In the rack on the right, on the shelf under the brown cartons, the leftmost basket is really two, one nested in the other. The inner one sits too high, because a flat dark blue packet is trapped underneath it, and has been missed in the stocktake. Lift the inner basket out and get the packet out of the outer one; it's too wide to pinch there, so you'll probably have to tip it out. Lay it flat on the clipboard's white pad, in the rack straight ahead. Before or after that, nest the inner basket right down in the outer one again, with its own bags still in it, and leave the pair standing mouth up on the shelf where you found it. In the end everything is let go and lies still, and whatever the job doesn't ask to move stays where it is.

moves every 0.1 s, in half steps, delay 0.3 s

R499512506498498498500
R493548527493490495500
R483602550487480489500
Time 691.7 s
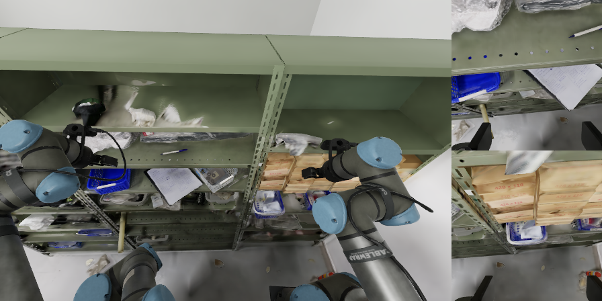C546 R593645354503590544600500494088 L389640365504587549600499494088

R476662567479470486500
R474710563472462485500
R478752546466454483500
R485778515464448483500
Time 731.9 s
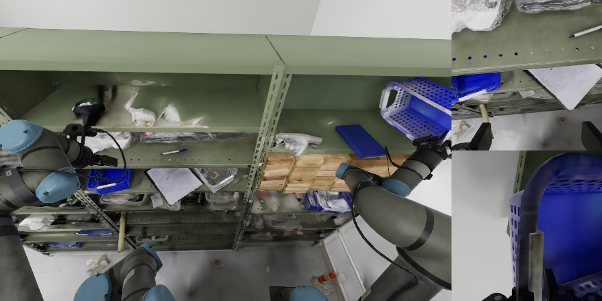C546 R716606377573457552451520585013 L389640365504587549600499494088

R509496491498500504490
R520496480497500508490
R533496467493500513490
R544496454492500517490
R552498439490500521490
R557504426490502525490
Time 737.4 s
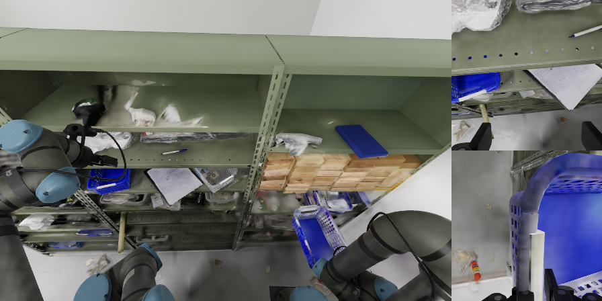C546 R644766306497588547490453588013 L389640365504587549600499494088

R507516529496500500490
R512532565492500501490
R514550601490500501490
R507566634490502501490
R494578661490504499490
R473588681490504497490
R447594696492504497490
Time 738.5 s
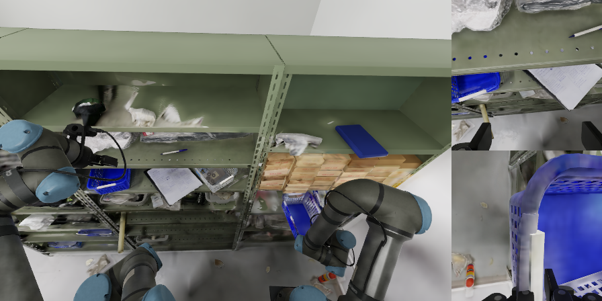C546 R641788353499592538492462592013 L389640365504587549600499494088

R362580628506506495490
R373566601506504497490
R400550570
R438532540504502500490
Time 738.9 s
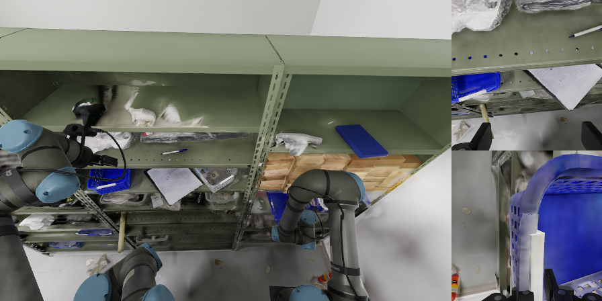C546 R615807388505592539495461592013 L389640365504587549600499494088

R471514517
R492504503
hold
hold
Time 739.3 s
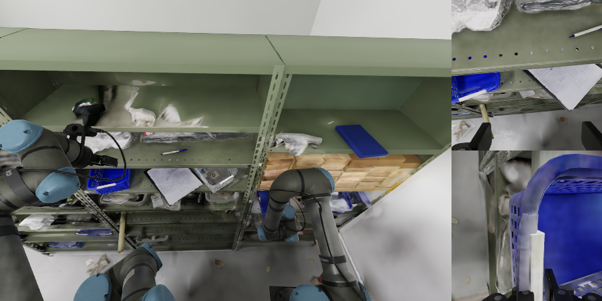C546 R602813397506591542496459591013 L389640365504587549600499494088

hold
R490506503
R481512508
R473516511
R475516508
R477516506
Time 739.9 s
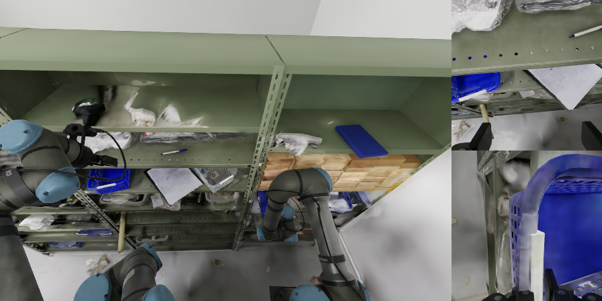C546 R600814398506591542496458591013 L389640365504587549600499494088

R478516506
R483522508
R487528507
R494520503498500500526
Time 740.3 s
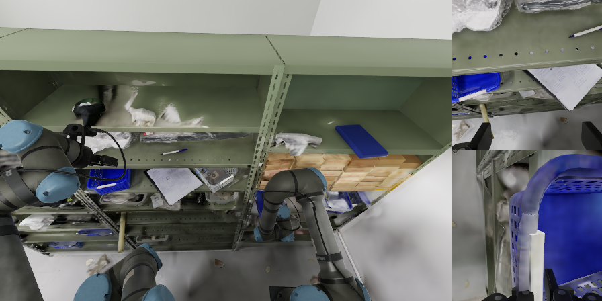C546 R596817400506591542496458591013 L389640365504587549600499494088

R496508500498500500526
R500502496498500500525
R500500502500500500514
hold
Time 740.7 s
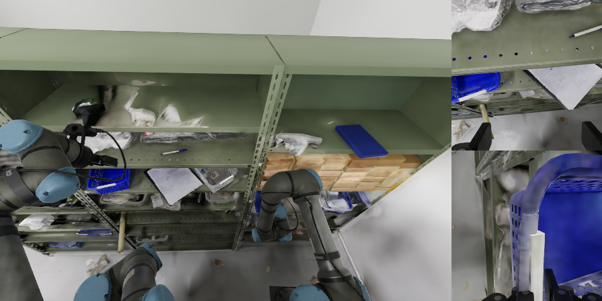C546 R594820400506591541496459591024 L389640365504587549600499494088

hold
hold
hold
hold
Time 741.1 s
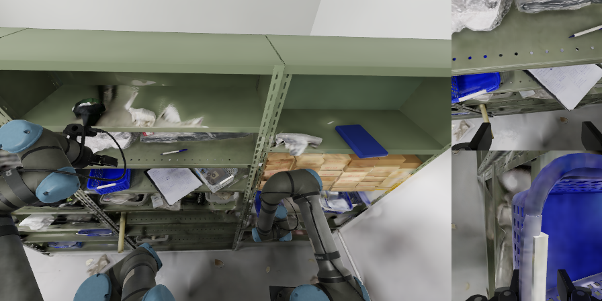C546 R594820401506591541496459591038 L389640365504587549600499494088

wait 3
R499476488
R498452478
R507432469
R515432470
R541428468
R559426466
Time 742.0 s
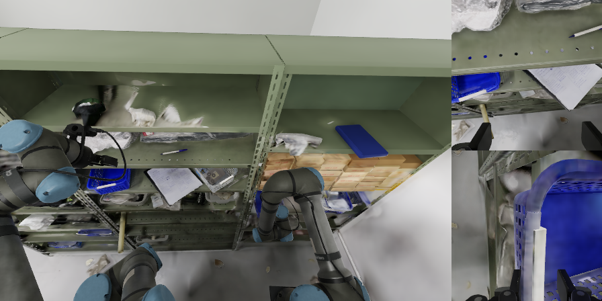C546 R594815398506591541496459591038 L389640365504587549600499494088

R573424465
R573424465
R573424465
R573424465
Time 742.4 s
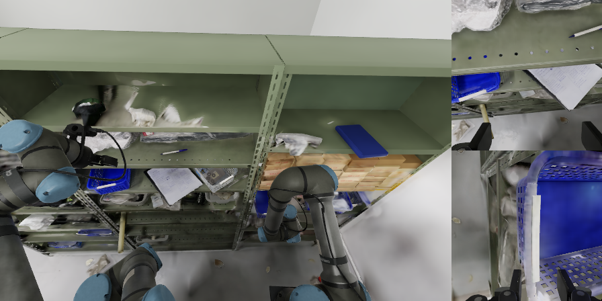C546 R603800391506591541496459591038 L389640365504587549600499494088

R546454477
R519482490
hold
hold
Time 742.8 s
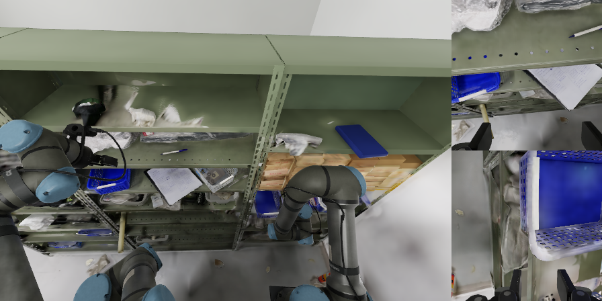C546 R616787386506591541496459591038 L389640365504587549600499494088

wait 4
R515502505
R556504521500502502500
R618504539501504506500
R683498546503508508500
R735486537505508510500
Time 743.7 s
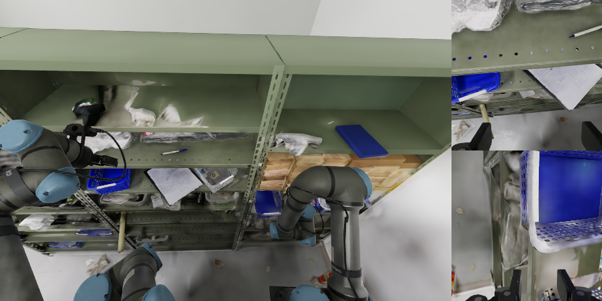C546 R617787386506591541496459591038 L389640365504587549600499494088

R771470514509510507500
R784454486511510507500
R769446458512510503500
R722450446510506501500
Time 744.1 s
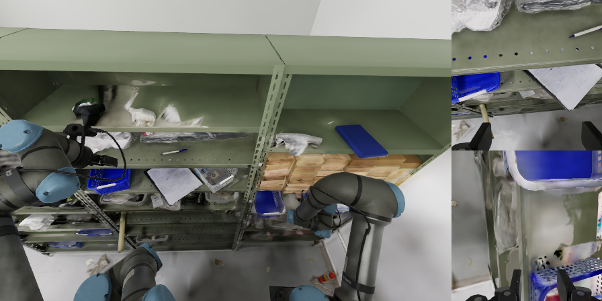C546 R658785394503590544503456590038 L389640365504587549600499494088

R644464454508504499500
R564484478
R515496492
hold
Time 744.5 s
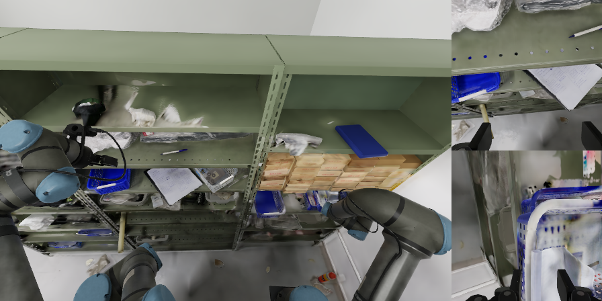C546 R700776386504587550508450586038 L389640365504587549600499494088

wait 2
R505508508496500500500
R508518515
R510524521492500501500
R506520516
